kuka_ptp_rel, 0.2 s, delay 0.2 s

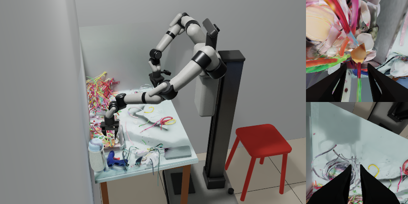R joints -54 82 -82 -118 -105 -52 -9, 250 -302 105, 0 0 -100, -46 89 0, 19. L joints -51 10 -58 -52 -39 33 -75, 560 168 73, 1 26 -97, -100 1 0, 45. Camera 453 1585 1280, -8 -82 -56, -100 9 0

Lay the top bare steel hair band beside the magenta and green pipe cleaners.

R: PTP_REL {A1 0.64, A2 -0.63, A3 -0.03, A4 0.60, A5 -0.24, A6 0.55, A7 -0.21}
R: GRIP(20.2)
L: GRIP(45.5)
